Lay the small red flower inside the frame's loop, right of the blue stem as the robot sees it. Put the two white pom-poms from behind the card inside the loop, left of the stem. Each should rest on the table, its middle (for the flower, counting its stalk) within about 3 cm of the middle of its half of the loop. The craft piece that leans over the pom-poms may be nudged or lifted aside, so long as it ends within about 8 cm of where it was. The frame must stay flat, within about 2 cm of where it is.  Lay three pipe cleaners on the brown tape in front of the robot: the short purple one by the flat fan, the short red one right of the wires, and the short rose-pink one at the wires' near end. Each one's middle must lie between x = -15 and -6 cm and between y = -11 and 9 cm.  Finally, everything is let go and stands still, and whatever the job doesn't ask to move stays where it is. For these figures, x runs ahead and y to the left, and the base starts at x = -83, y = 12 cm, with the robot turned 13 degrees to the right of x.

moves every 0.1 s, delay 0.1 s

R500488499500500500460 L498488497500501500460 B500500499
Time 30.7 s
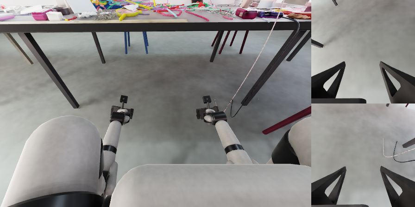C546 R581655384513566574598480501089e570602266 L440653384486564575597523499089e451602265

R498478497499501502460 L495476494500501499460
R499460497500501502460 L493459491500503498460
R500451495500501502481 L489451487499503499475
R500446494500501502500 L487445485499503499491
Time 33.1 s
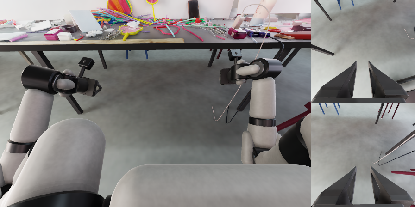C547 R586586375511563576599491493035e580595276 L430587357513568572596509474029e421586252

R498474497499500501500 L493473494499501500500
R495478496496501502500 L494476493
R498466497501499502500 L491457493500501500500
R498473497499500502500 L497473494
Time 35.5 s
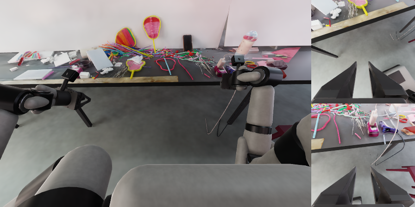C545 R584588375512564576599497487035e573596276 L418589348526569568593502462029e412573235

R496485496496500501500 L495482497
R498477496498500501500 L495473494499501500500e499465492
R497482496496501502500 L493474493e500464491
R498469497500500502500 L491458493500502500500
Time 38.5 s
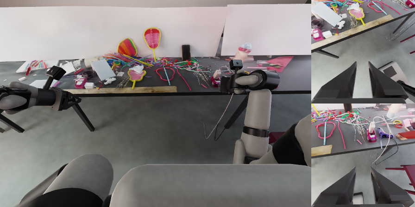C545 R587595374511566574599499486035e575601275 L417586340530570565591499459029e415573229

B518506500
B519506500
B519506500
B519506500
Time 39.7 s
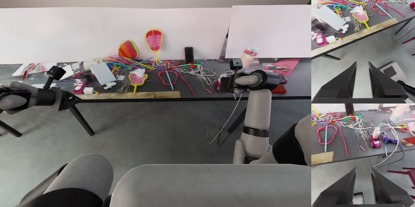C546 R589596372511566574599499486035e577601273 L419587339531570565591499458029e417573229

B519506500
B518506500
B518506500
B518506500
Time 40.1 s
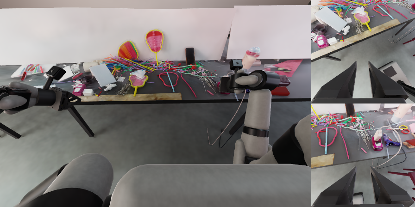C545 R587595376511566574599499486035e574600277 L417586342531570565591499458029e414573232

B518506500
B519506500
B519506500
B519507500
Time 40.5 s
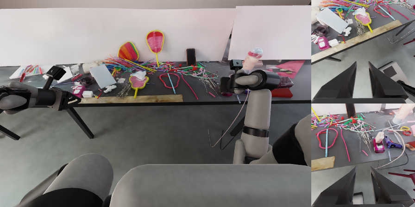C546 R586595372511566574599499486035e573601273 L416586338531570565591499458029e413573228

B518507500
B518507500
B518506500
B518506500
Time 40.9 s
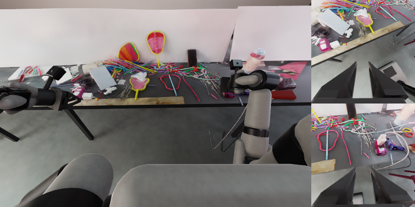C546 R587595374511566574599499485035e574600276 L417585342531570565591499458029e414572232

B518506500
B518506500
B519506500
B519506500
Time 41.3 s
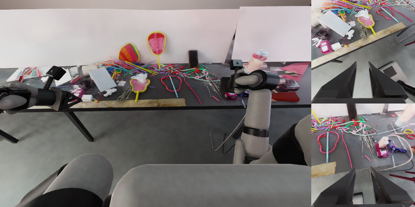C546 R585597374511566574599499486035e572603275 L415588342531570565591499458029e412575231

B519506500
B519506500
B518506500
B518507500
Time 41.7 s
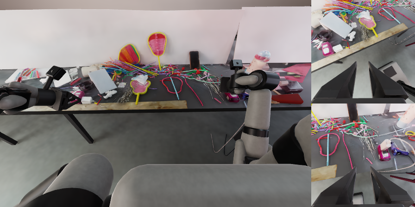C545 R588595374511566574599499486035e575601275 L417586341531570565591499458029e415573231

B518507500
B518507500
B518506500
B518506500
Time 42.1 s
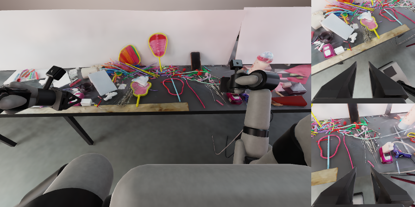C544 R589593376511566574599499486035e577598277 L419583342530570565591499459029e417570232

B518506500
B519506500
B519506500
B519506500
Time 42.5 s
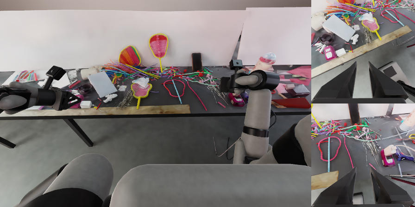C545 R589595374512566574599499484035e575601275 L418586344532570564590499457029e414573233

B519506500
B518506500
B518506500
B518506500
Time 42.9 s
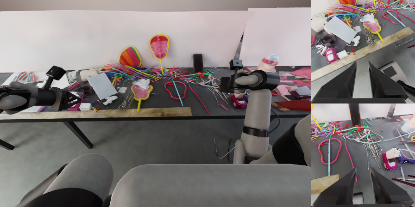C545 R583595378511566574599499486035e570601279 L413586345531570565591499458029e410573235

B518506500
B518507500
B518507500
B519507500
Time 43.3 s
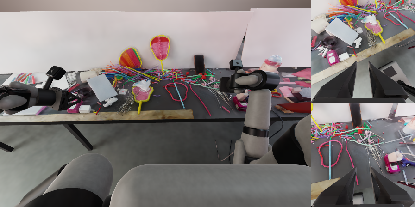C546 R589597372511566574599499486035e577602273 L419587339531570565591499458029e417574229

B519506500
B519506500
B519506500
B518506500
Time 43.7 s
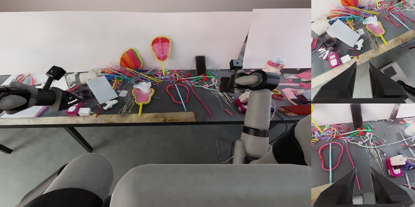C546 R587594374512566574599499485035e574600275 L417585342531570565591499458029e414572231

B518506500
B518506500
B518506500
B518506500
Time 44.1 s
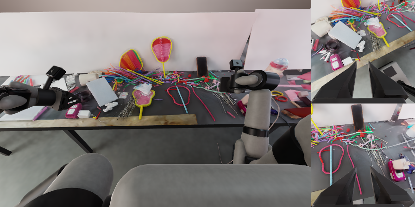C545 R592594376511566574599499485035e579599277 L422585344531570565591499458029e419571233

B518506500
B518506500
B519507500
B519507500
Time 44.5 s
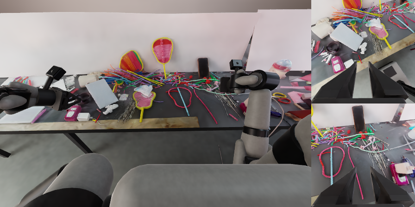C546 R591595374511566574599499486035e578600275 L421586340531570565591499458029e419573230

B519507500
B519506500
B518506500
B518506500
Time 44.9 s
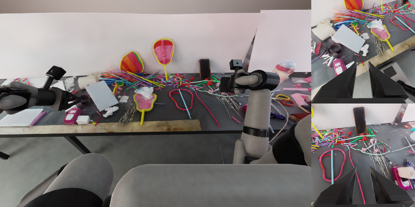C546 R588595372511566574599499486035e576600273 L418586339531570565591499458029e416572228

B518506500
B518506500
B518506500
B518506500
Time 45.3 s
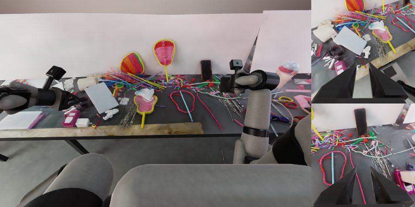C546 R586595373511566574599499486035e573600274 L416586341531570565591499458029e413572230

B519506500
B519506500
B519506500
B519507500
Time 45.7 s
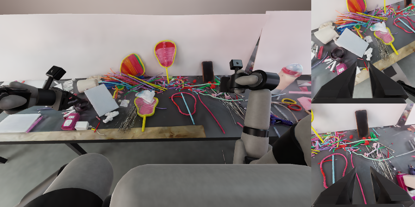C545 R585594374512566574599499485035e571599275 L414584342531570565591499457029e411571231

B518507500
B518507500
B518506500
B518506500
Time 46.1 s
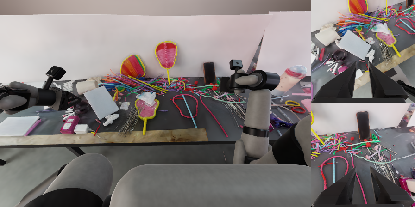C546 R586595374511566574599499486035e573600275 L416585340531570565591499458029e413572230

B518506500
B518506500
B519506500
B519506500
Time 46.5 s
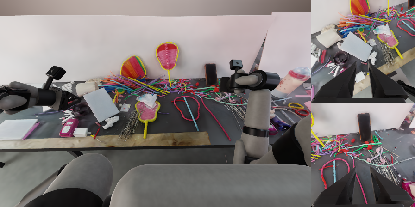C545 R587597375511566574599499486035e574602276 L417587342531570565591499458029e414574232

B519506500
B519506500
B518506500
B518506500
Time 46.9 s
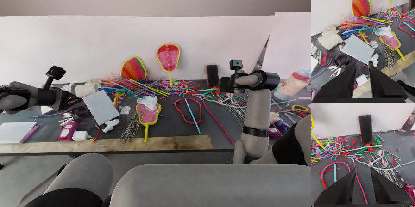C545 R587594373511566574599499485035e574600274 L417585340531570565591499458029e414572230

B518507500
B518507500
B518507500
B518506500
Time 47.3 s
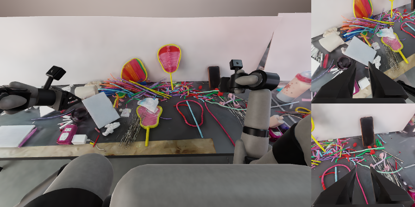C546 R591592376510566574599499487035e580597276 L422582341530570565591499459029e420569230

B518506500
B519506500
B519506500
B519506500
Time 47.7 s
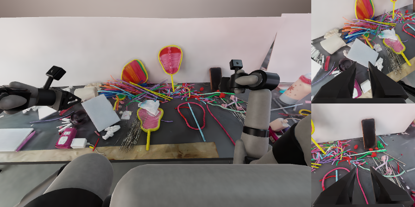C546 R590592371512566574599499484035e576598272 L420583341532570564590499457029e416570230

B519506500
B518506500
B518506500
B518506500
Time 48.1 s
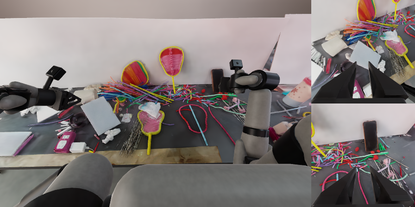C545 R588594375510566574599499487035e577599276 L418584340530570565591499459029e417571229

B518506500
B518507500
B518507500
B519507500
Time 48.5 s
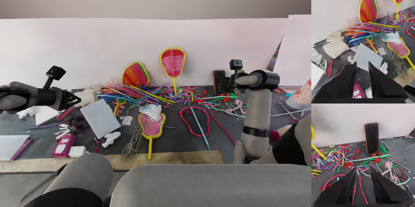C546 R586595374511566574599499486035e573600275 L416586341531570565591499458029e413572230

B519506500
B519506500
B519506500
B518506500
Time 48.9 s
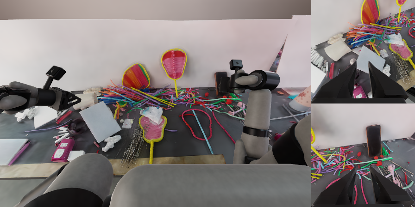C546 R588595374511566574599499486035e576600275 L418585341531570565591499458029e416572230

B518506500
B518506500
B513505500
B509504500
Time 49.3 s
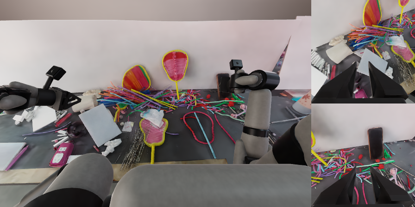C546 R588591375511566574599499486035e576596276 L418582342531570565591499458029e416568232

B505502500
hold
hold
hold
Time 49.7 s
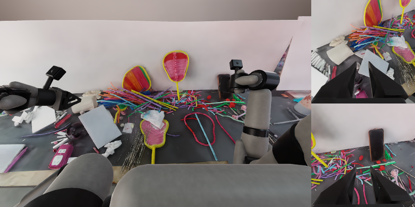C545 R587594374511566574599499486035e573600275 L417585341531570565591499458029e415572230

hold
R498506504497504501500
R497513508494507502500
R492521512490510504500
R493520516488512505500
R491520517487513505500
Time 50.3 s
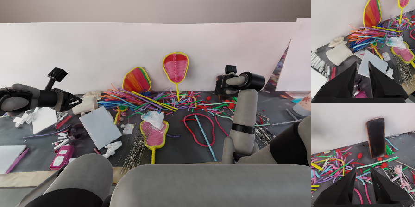C546 R587604374517575564597500475035e565598277 L418586338532569565591498458029e416571227

R491518517488513505500
R493518517491511504500
R495519516494508503500 L500503500
R497514513496505502500 L500503500
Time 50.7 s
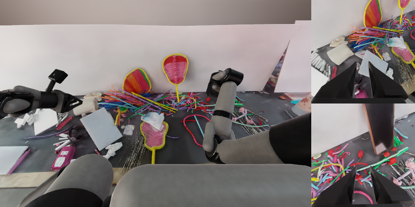C546 R582617379522585548591500459035e549591286 L414587337531569565591498458029e413571225

R500510510498502501500
R502507510
R504507508e493495506
R504507506e490495505
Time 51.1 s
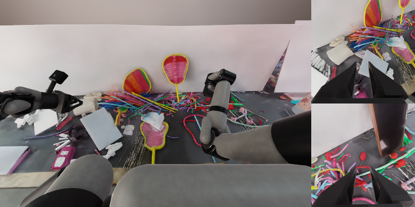C546 R581622382522587544590499456035e546587290 L414588337531569565591498458029e413571225

R500504505
R497503507
R501503506
R502504505
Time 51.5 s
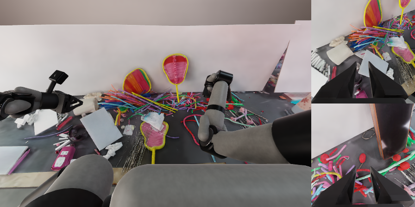C546 R582625384522587544590499456035e544586291 L414588337531569565591498458029e413571225

R503503504e490495505
R502500503e490496504
R498497503
R497496504
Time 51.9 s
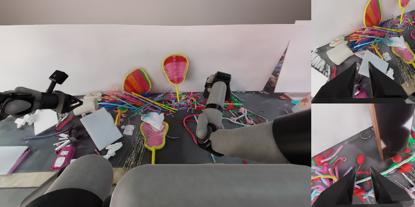C546 R583627384523587544590499456035e542585292 L414588337531569565591498458029e413571225

R500496502
R500496502
R500496502
R500497502
R500498501
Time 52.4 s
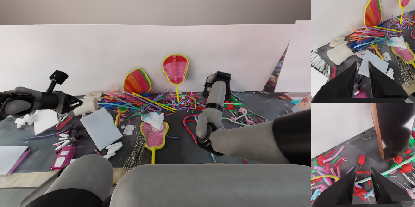C546 R583627385522587544590499456035e542584292 L414588337531569565591498458029e413571225

hold
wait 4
R501501502
R501503504
R501503505
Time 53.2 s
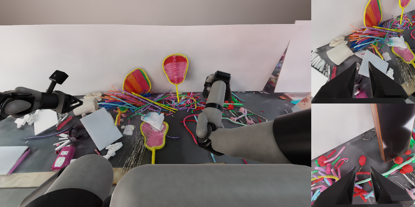C546 R583627386522587545590499456035e542584293 L414588337531569565591498458029e413571225

R504503504
R503503505e495492505
R503502504e494492505
R501502504
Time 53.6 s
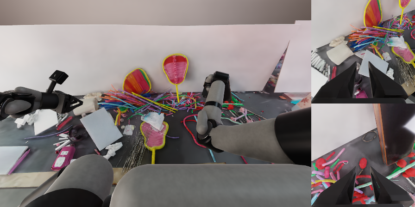C546 R584629387523587544590499456035e542582294 L414588337531569565591498458029e413571225

R499503506
R501504504
R502505503
R503505503
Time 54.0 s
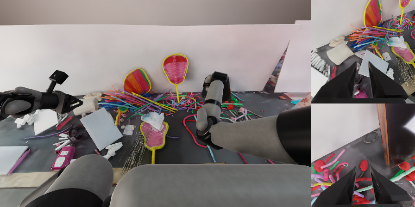C546 R583630389522587545590499456035e542580296 L414588337531569565591498458029e413571225

R504504502
R504504502
R505504503e499494503
R506504501e499495503
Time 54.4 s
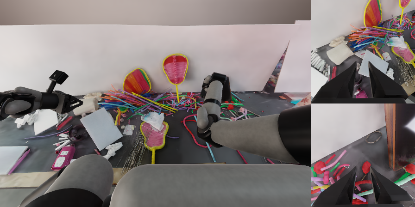C546 R583632391522587545590500457035e542578297 L414588337531569565591498458029e413571225

R505504501
R500505504
R501505503
R503503501
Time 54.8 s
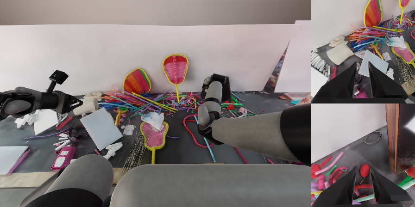C546 R584635392522587545590500457035e543577298 L414588337531569565591498458029e413571225

R504502500
R504504499
R505505498
R506505498
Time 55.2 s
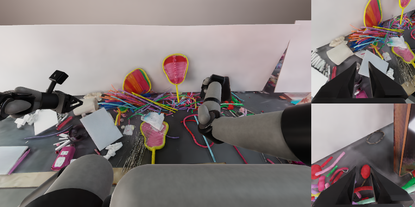C546 R583636392521587545590500457035e543576298 L414588337531569565591498458029e413571225

R500500500500500500500
R500500500
hold
R502501499
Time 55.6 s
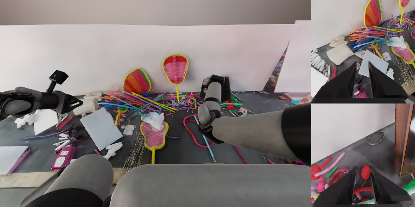C546 R583636393521586545590500457035e543576298 L414588337531569565591498458029e413571225

R502500499
hold
R501500499500500500495
R502499499500500500495
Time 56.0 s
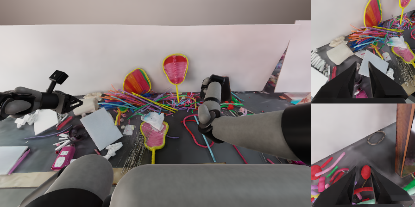C546 R583636393521587545590500457035e543576298 L414588337531569565591498458029e413571225

R501500499500500500492
R501499500500500500492
R501499500500500500492
R501499500500500500492
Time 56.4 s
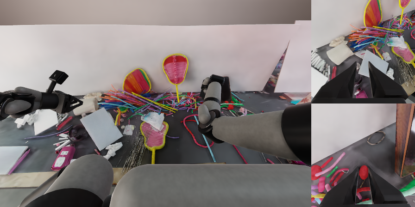C546 R583636393521586545590500457023e543576298 L414588337531569565591498458029e413571225

R501500500500500500492
R501500499500500500492
R501500499500500500494
R500499500500500500494
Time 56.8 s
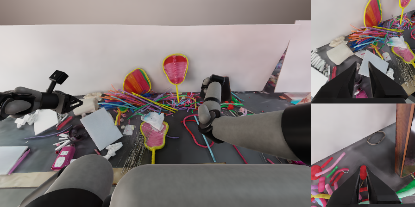C546 R583636393521586546590500457013e543576298 L414588337531569565591498458030e413571225

R500499500500500500495
R500499500500500500495
R500499500500500500506
hold
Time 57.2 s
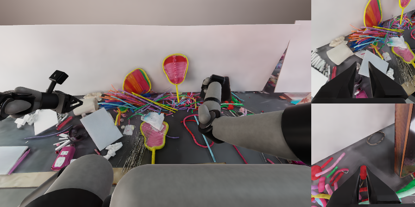C546 R583636393521586546590500457013e543576298 L414588337531569565591498458030e413571225

hold
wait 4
R503496504504501497500
R506493507507501495500
R509491513512501494500
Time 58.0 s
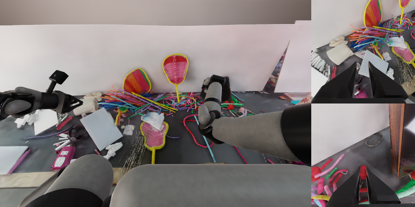C546 R585635394524584548590500456013e543577298 L414588337531569565591498458030e413571225

R510490517515500493500
R511487518517500492500
R511487517517499492500
R503476507510492496500
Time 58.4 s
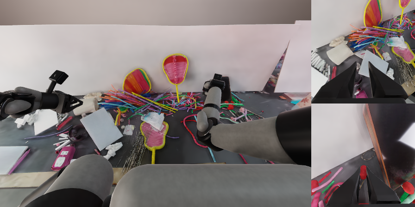C546 R591629400533569564589499455013e542582294 L414588337531569565591498458030e413571225

R494464497502485499500
R493466483499484499500
R489479473499485499500
R491500472497489500500
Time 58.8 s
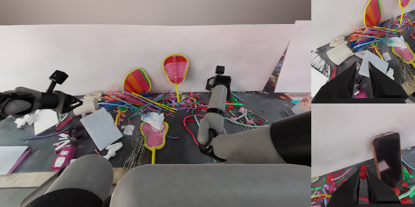C546 R587614400520563575597500474013e545589288 L414588337531569565591498458030e413571225

R493511469496490500500
R489505468497489499500
R485501466498487499500
R486505464498487500500
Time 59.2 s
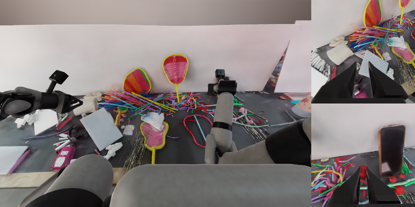C546 R582615388507565576600499491013e551599276 L414588337531569565591498458030e413571225

R487506463498488499500
R483506464497487500500
R482505465497486500500
R485504465498486499500
